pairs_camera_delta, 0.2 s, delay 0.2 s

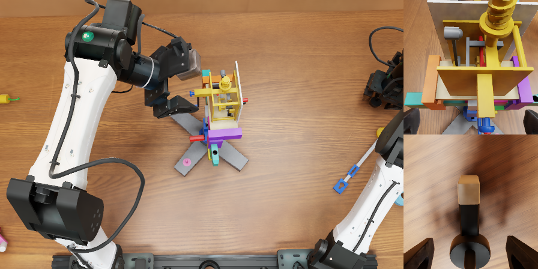R 497 -95 977, -1 34 94, 90 42 -14, 63. L -23 -93 695, 76 19 62, 7 93 -37, 87. Camera 913, 0 -34 -94

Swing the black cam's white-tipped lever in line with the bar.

R: position x=-1 y=+3 z=+3 rotation rx=-0.2 ry=+0.4 rz=-0.2 grip=+1 | L: position x=+0 y=+0 z=+0 rotation rx=+0.0 ry=+0.1 rz=+0.0 grip=-1
